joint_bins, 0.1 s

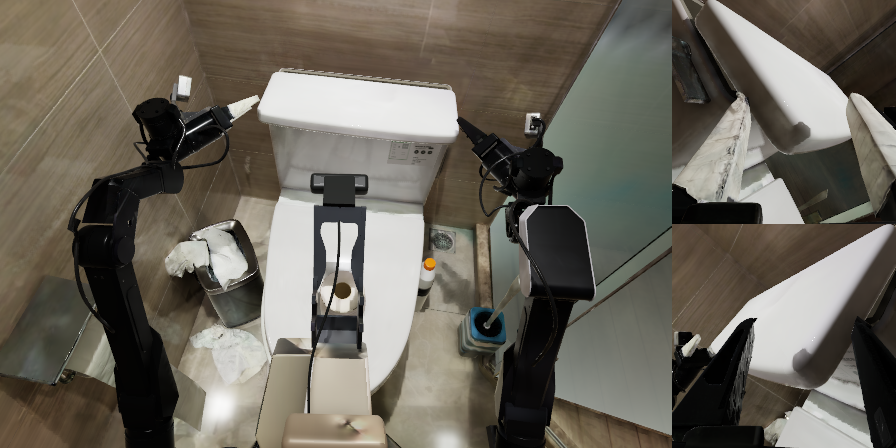R joints -14 62 -52 -73 40 67, 476 -248 292, 83 56 6, 40 -51 -76, 57. L joints -7 73 -81 -39 -45 -42, 521 189 298, 65 -76 6, -54 -41 73, 57. Camera -140 6 864, 55 0 -83, 2 -100 1

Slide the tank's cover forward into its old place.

134 127 132 128 121 117 154 128 128 129 124 128 129 155
